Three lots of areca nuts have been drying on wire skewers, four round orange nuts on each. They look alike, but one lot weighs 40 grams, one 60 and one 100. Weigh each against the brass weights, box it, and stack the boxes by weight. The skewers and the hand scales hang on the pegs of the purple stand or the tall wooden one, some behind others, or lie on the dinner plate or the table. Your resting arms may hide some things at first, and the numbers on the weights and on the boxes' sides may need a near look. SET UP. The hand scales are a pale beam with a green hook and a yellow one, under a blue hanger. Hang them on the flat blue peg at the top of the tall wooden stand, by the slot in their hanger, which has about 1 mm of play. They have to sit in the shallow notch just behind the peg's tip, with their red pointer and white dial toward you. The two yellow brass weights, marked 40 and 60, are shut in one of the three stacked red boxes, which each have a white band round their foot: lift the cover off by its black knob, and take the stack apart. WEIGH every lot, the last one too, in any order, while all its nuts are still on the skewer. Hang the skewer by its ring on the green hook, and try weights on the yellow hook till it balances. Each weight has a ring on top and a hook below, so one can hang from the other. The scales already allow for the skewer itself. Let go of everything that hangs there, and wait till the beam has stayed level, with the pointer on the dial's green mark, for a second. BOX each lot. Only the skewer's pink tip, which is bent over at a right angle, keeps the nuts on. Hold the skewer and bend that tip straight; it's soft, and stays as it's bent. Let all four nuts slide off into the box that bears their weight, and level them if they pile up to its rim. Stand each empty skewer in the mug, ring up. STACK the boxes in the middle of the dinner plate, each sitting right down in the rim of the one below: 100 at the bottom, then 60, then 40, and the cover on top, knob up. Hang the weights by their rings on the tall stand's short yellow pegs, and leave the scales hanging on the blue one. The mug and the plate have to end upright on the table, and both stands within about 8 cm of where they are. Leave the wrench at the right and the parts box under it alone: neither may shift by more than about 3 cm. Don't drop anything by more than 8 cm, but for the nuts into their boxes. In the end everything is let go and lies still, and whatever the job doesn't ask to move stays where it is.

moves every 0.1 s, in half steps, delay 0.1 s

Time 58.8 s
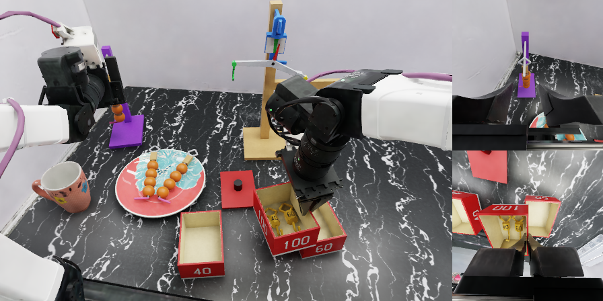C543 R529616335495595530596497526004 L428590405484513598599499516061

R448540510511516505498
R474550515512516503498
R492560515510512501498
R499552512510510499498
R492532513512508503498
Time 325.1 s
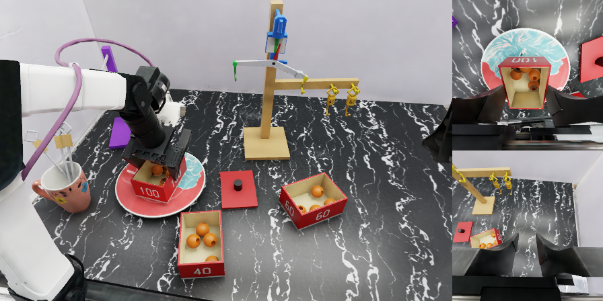C543 R594587355502534594600497499042 L460628370511594533595499470082

hold
hold
L500502500502500502514
L500502500502500502509
L500502500500500500508
hold
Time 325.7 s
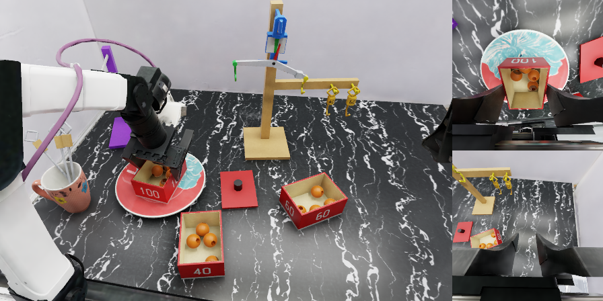C543 R594587355502534594600497499042 L461628371512593534595499469089

L495502495
L495502495
L497502496
L497480496
L499458496
L499436496
L501414504
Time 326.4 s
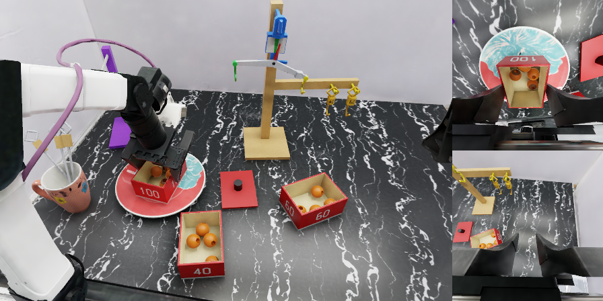C543 R594587355502534594600497499042 L460625370511594531595499469089

L520406498504506499500
L536406484504512499500
L578430459504526500500
L612452441504538499500
L635472432502544498500
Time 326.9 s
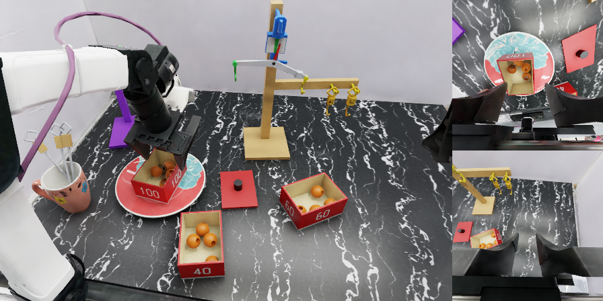C543 R594587355502534594600497499042 L472616365516594530589500454089

L641480435502544498500
L642482447502542496500
L646486460502540496500
L644492473502536496500
L642492479502534496500
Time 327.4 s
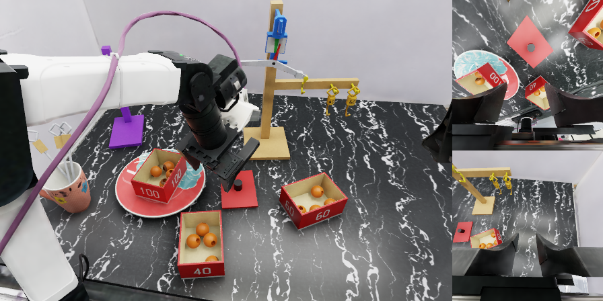C543 R594587355502534594600497499042 L500616354525594523570499429089

L640490489502532496500
L642488493502532496500
L641488497502534498500
L638490495500536500500
L632492492500536500500
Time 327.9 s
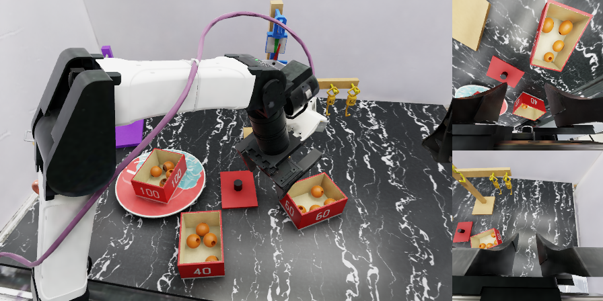C543 R594587355502534594600497499042 L529617354531593519554500416089

L625492487498538502500
L597492484498532502500
L571492481496528503500
L527494479493518505500
L504490484493512505500
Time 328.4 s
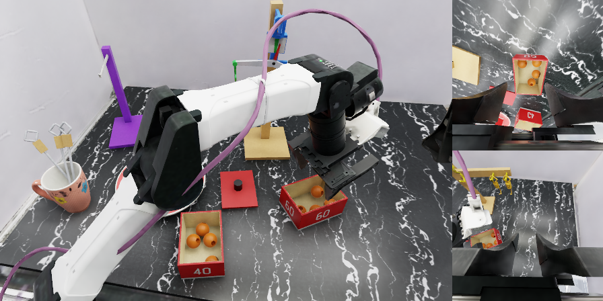C543 R594587355502534594600497499042 L547617354534593516540501408089

L488492484493508505500
L494488487496506501500
L499488492496506498500
L501488494496504498500
L503488494
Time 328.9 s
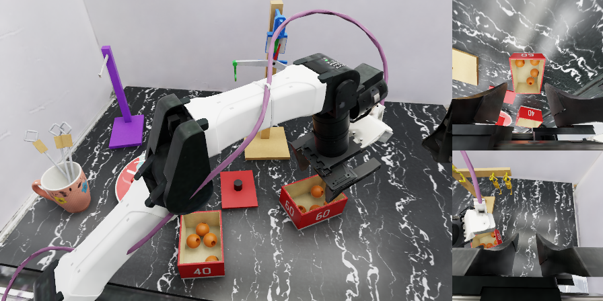C543 R594587355502534594600497499042 L546618353532594513538500408089

L502488496
L504494499
L500504500
L500506500
L500504502
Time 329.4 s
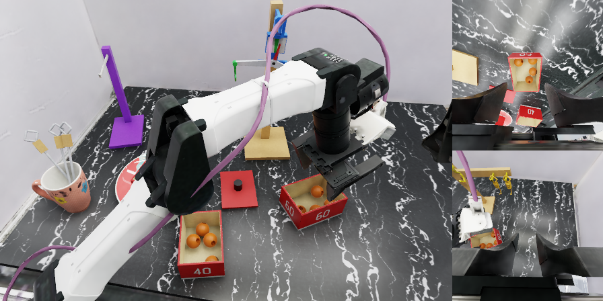C543 R594587355502534594600497499042 L546616352533594512537499407089

hold
hold
L498520502
L494536501
L494544501
L499522506505498495500
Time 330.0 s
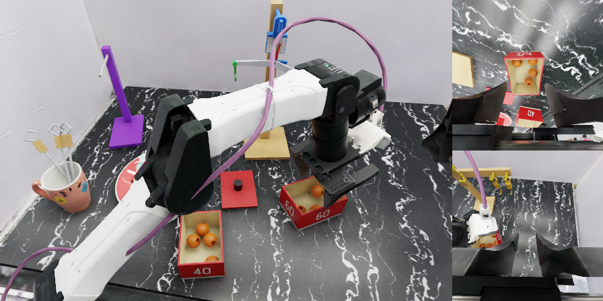C543 R594587355502534594600497499042 L543625351526596508537498407089

L514488514510498485500
L518476516510498481500
L514478514510498483500
L510486513508498487500
L507492511507498489500
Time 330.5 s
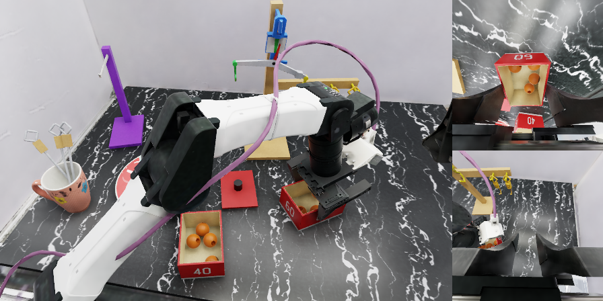C543 R594587355502534594600497499042 L544631351528596509537498407089

L507494511507498489500
L505488511505498491500
L505476511505498489500
L508464513507498489500
L507464511507498489500
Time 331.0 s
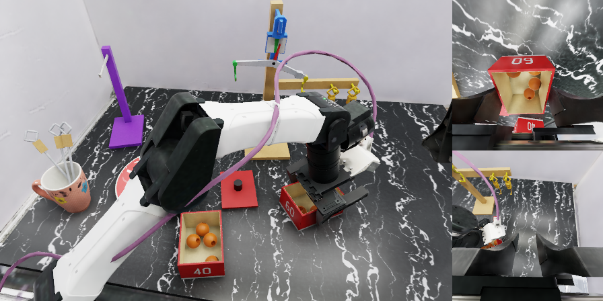C543 R594587355502534594600497499042 L545634351528595510537498407089

L503466510505498491500
L503466510505498491500
L501466510505498491500
L501476508505498495500
L499490506
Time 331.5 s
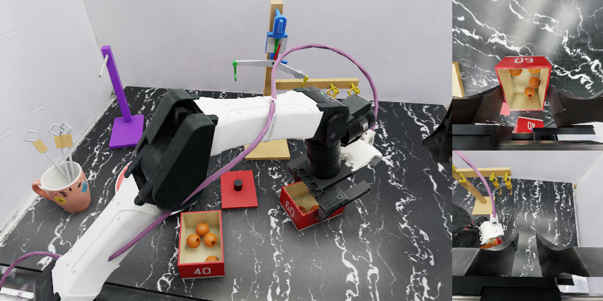C543 R594587355502534594600497499042 L545629352533594512538499407089

L500504504
L498510500
L498510500
L498510502
L498510502
L498510500
L498510500
L498510500
L498510500
L498510500
L498508500
hold
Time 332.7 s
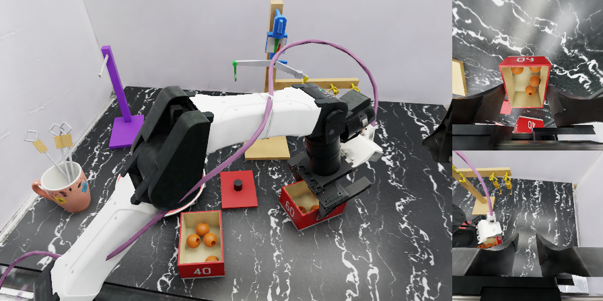C543 R594587355502534594600497499042 L545630352533594512538499407089

hold
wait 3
L502496500
L502496500
hold
hold
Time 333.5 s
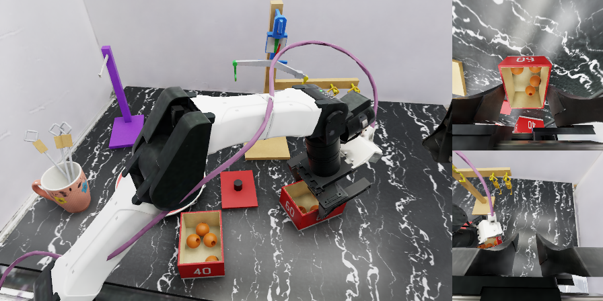C543 R594587355502534594600497499042 L545630352532594512538499407089

hold
hold
L500500500500500500477
L500500500500500500477
L500500500500500500483
L500500500500500500486
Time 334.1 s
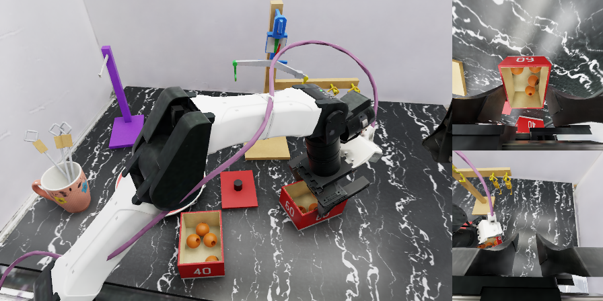C543 R594587355502534594600497499042 L545630352532594512538499407082

L500500500500500500486
L500500500500500500486
hold
hold
L500492500
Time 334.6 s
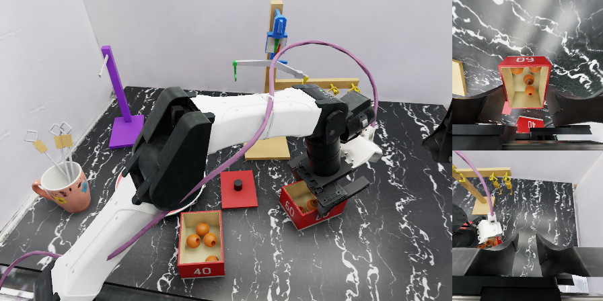C543 R594587355502534594600497499042 L545630352532594512538499407082

L502482498
L500456500
L500430500
L456420499500490498490
L410422497500480498490
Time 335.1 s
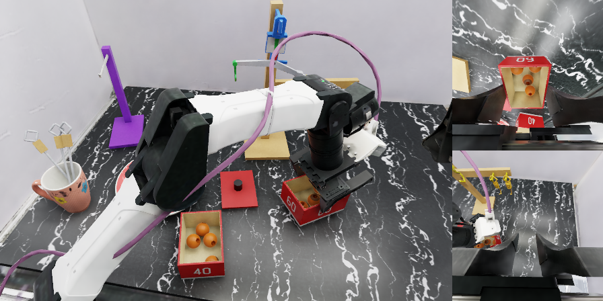C543 R594587355502534594600497499042 L546623353534593513538499407082

L356436492498466502490
L336420504502456496490
L345410515510452485490
L351416516512452483490
L349436516510450485490
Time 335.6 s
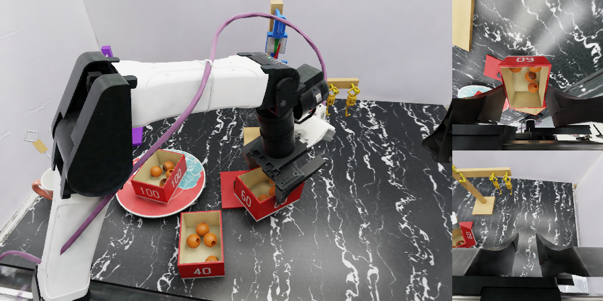C543 R594587355502534594600497499042 L511612351525595517560499420082

L347452517507450491490
L350468526505448493490
L353476530505450495490
L359484535505450495490
L360490537504452497490
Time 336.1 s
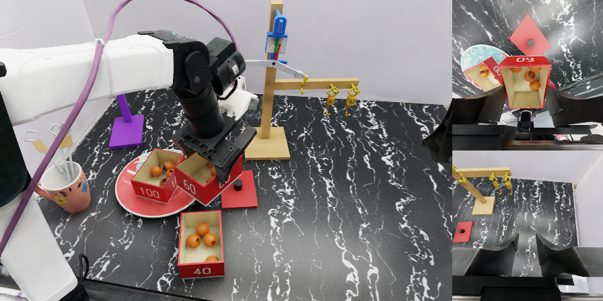C543 R594587355502534594600497499042 L482607357519594527582499443082

L364494540502452498490
L368498540502454498490
L392500529502464498490
L413502516502472498490
L455498503502488498490
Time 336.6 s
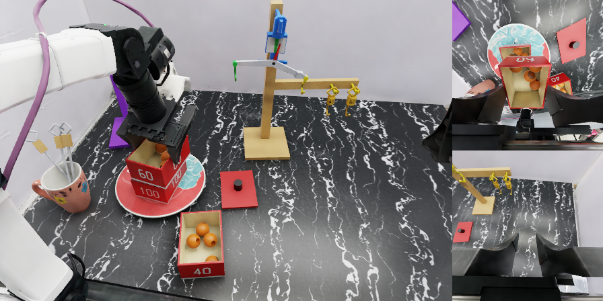C543 R594587355502534594600497499042 L461607365511594531595500469082

L482496496
L497496494
L499496492
L499496492
L499496492
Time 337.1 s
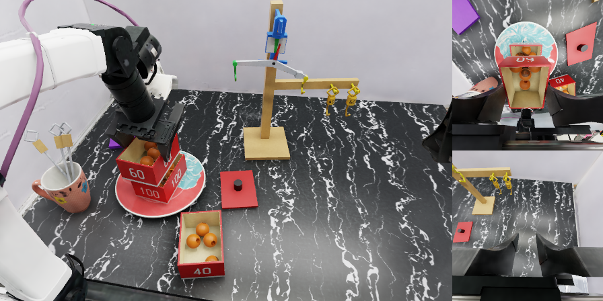C543 R594587355502534594600497499043 L458607365510594532596500471082

L501496492
L501498494
hold
L504502500
L504502502
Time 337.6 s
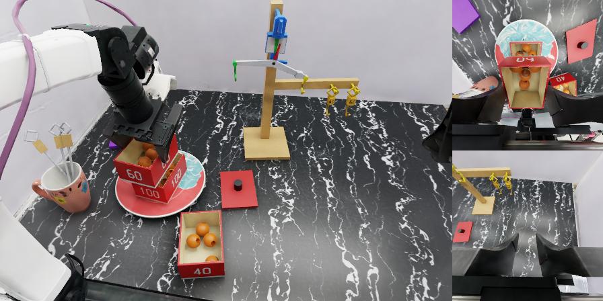C543 R594587355502534594600497499043 L458606364510594532595500470082

L503500504
L503502504
L501502504
hold
hold
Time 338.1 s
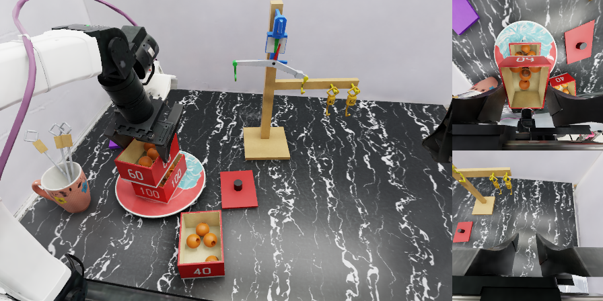C543 R594587355502534594600497499043 L459606365511594533595499469082

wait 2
L504504515
L508508531498498502490
L509512537
L511510544
L508504535
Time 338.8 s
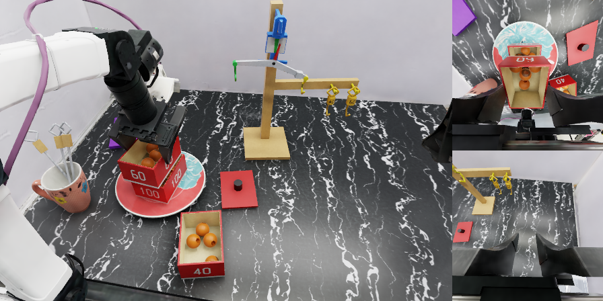C543 R594587355502534594600497499043 L459610367510595529595499469082

L505500527506498499490
L503502523506498499490
L502508516
L501508512
L499510508
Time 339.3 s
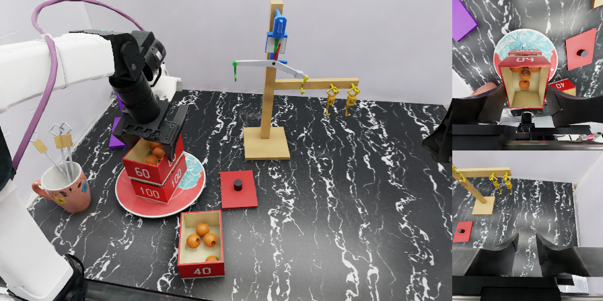C543 R594587355502534594600497499043 L460610370511594533595499470082

L500510504
L498510502
L498510502
L498510502
L498508502
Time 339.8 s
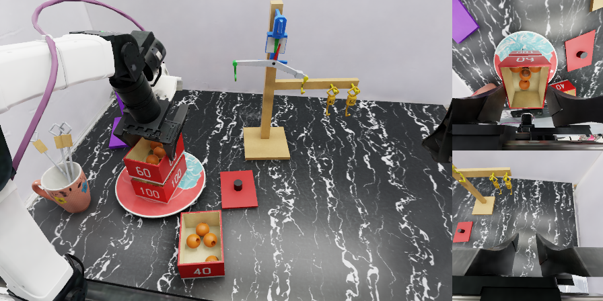C543 R594587355502534594600497499043 L460611370511594532595499470082

L498506502
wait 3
L500502500
L500504500
L500508500
L500510500
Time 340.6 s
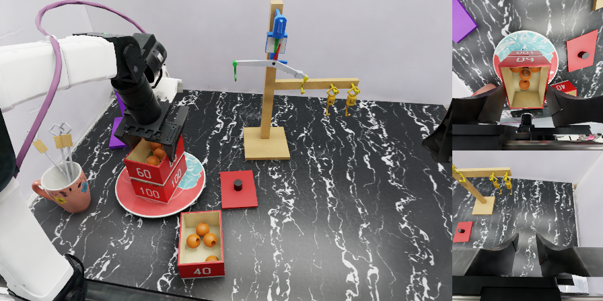C543 R594587355502534594600497499043 L460612370511594532595499470082

L498514500
L500514500
L500512500
L500508500
L500506500
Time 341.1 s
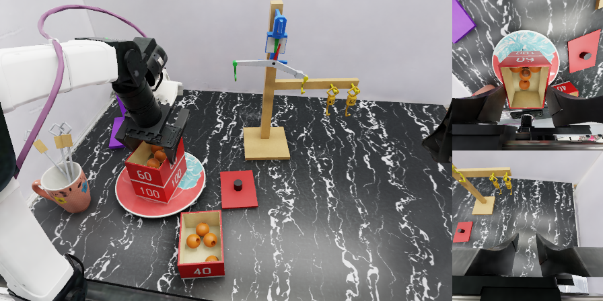C543 R594587355502534594600497499043 L460613370511594532595499470082

L498506498
L500506498
L500506498
L500506498
L498506498
L500506500
L500506500
L500504500
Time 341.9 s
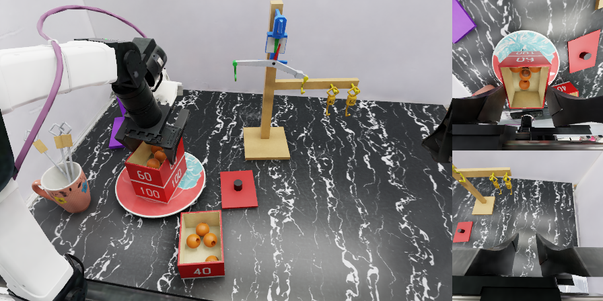C543 R594587355502534594600497499043 L460614370511594532595499470082

L500504500
L500504500
L500504500498500500514
L500504500498500500509
L500504500498500500508
L500496498
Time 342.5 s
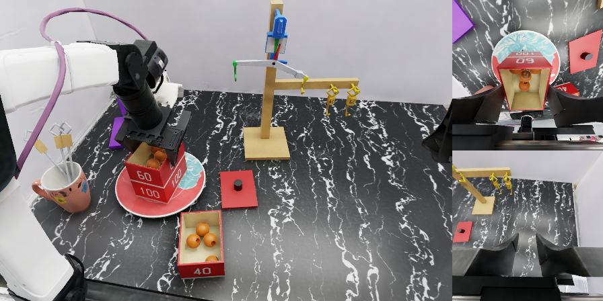C543 R594587355502534594600497499043 L460616370510595531595499470089

L500486498
L498486498
L498486500
L500464498
L500442498
L502422500
L502408502
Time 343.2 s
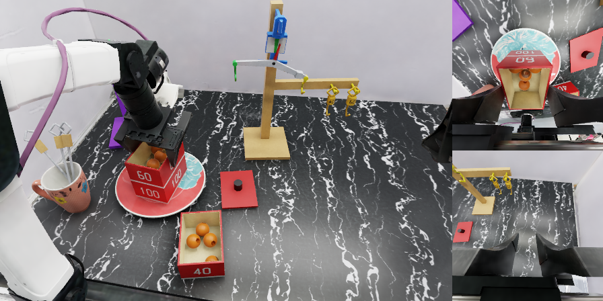C543 R594587355502534594600497499043 L460610371511594532595499470089

L511412479502496500500
L520420454498492500500
L545446409496482501500
L567466377498474500500
L576494358500466500500
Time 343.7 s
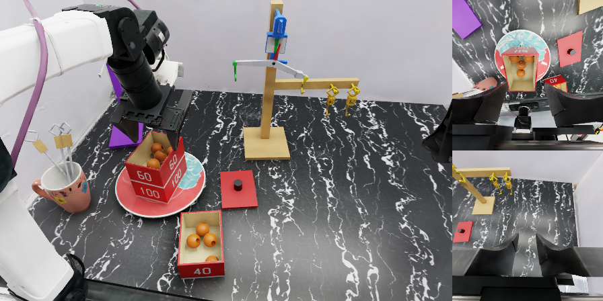C543 R594587355502534594600497499043 L469599361511593534596498473089

L570524354498458502500
L558552370496452503500
L554570388498452504500
L548580403500452502500
L549580413504454500500
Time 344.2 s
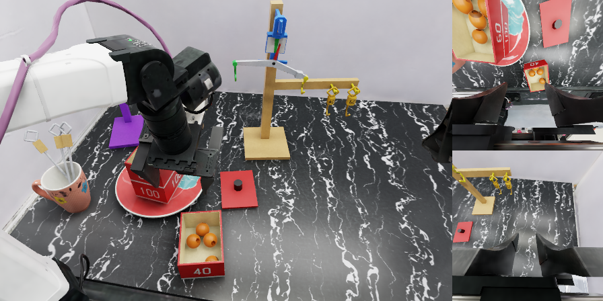C543 R594587355502534594600497499043 L481608336503595531599501487089

L544560439508458497500
L538546456511464495500
L522528483508472497500
L508518499508478499500
L499512506506486503500
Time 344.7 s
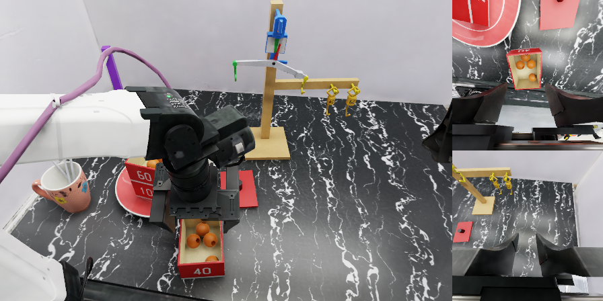C543 R594587355502534594600497499043 L488615326501594533600498502089

L495512505505492505500
L494512503503494506500
L494512501503496506500
L494510501501496506500
L494508501
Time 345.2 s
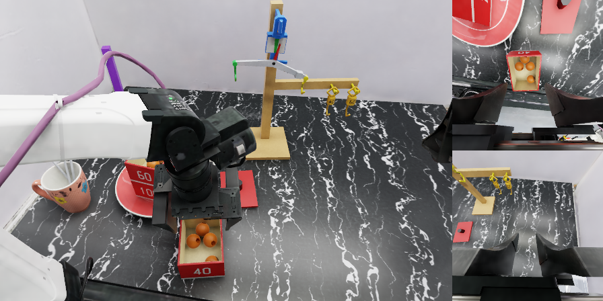C543 R594587355502534594600497499043 L488616327499594535600499507089

L496504500
hold
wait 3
L500512498
L502526500
L502530500
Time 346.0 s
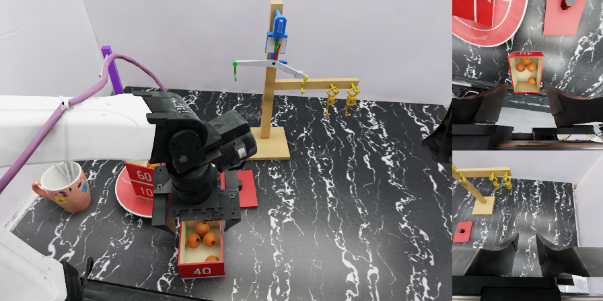C543 R594587355502534594600497499043 L487618327497594534600501507089

L506528503
L509514505
L509504505
L509500505
L508500503
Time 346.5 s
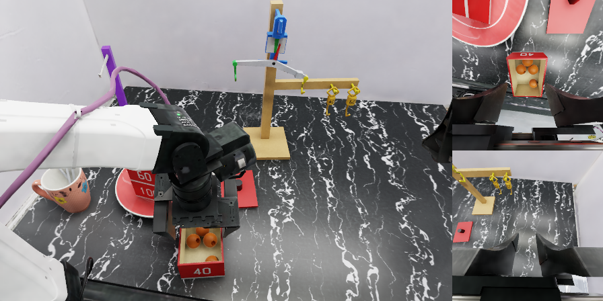C543 R594588355502534594600497499043 L487622327497594534600501507089

L506500503
L504500502
L504500502
hold
hold
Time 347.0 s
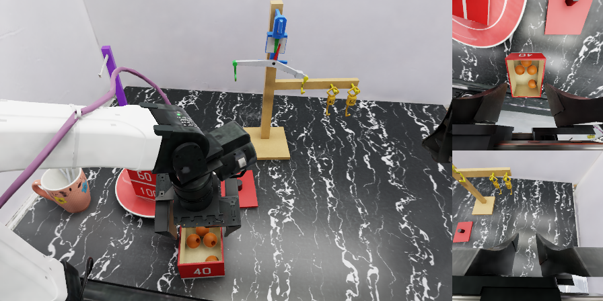C543 R594588355502534594600497499043 L488622327497594535600500508089

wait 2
L500502500
L500506500
L500516500
L498526500
L498532500
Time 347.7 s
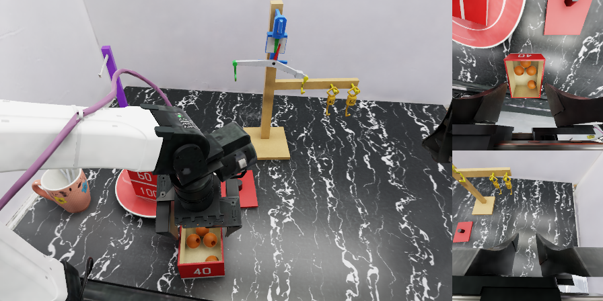C543 R594588355502534594600497499043 L488624327497594535600500507089

L502532500
L504530502
L505530505
L503520504
L504512502
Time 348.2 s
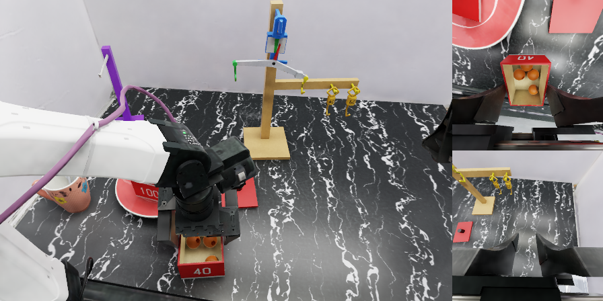C543 R594588355502534594600497499043 L487629326496594534600501507089

L504502502
hold
hold
hold
hold
L498500500500500500477
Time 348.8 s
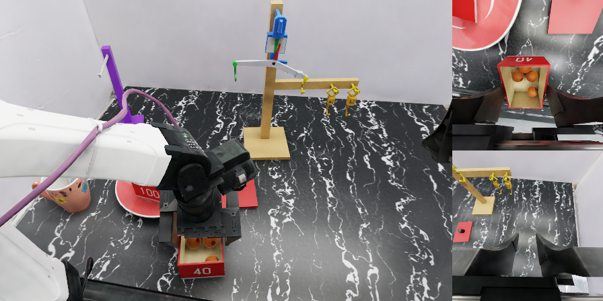C543 R594588355502534594600497499043 L488630327497594535600500507089

L498500500500500500477
L500500500500500500483
L500500500500500500486
L500500500500500500486
L500500500500500500486
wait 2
L500490500
L500482498
L502458498
L502436498500502500490
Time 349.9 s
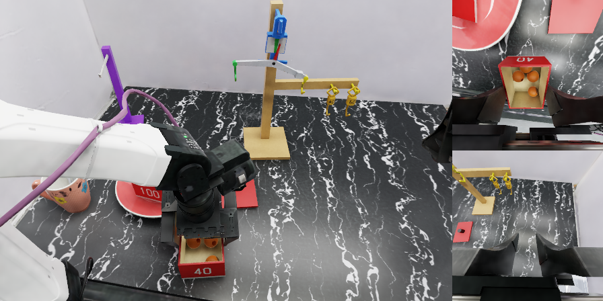C543 R594588355502534594600497499043 L488630327497594535600500507082

L504390500502510498490
L508354503503518494490
L501326508503528494490
L487320510500534498490
L454352533496536503490
